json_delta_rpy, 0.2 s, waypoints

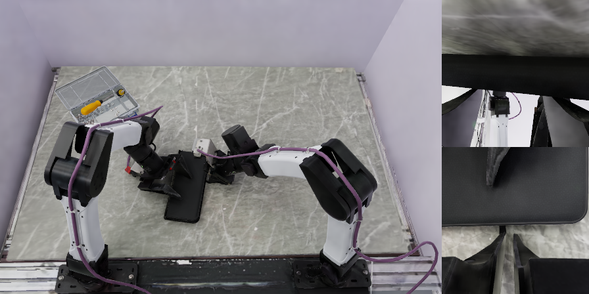R 284 10 19, 13 70 -70, 98 -19 -1, 8. L 251 97 35, -29 -51 -81, 92 -40 -8, 70. Camera -167 25 960, 51 -4 -86, -2 -100 4

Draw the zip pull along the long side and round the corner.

{"right": {"position": {"x": 34.9, "y": 2.0, "z": 3.4}, "rotation": {"roll": 3.3, "pitch": -1.7, "yaw": 4.9}, "grip": 0.00}, "left": {"position": {"x": -8.4, "y": 14.1, "z": -25.1}, "rotation": {"roll": 5.1, "pitch": 1.8, "yaw": -0.1}}}
